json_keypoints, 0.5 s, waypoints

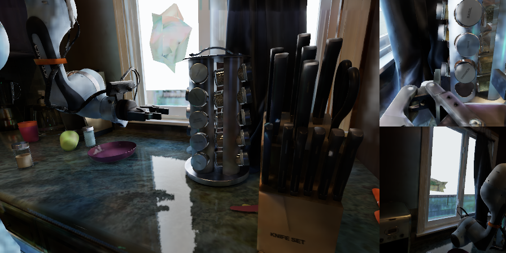R 478 -58 173, 20 -98 -10, -98 -19 -5, 69. Camera -47 -405 278, 88 42 -24, 42 -91 -4
{"arm": {"points": [454.7, 59.0, 184.4, 521.8, -49.5, 175.2, 434.9, -66.6, 170.4]}}

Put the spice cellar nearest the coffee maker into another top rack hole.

{"arm": {"points": [470.8, 226.7, 255.8, 529.7, 144.7, 177.2, 442.1, 142.7, 163.7]}}
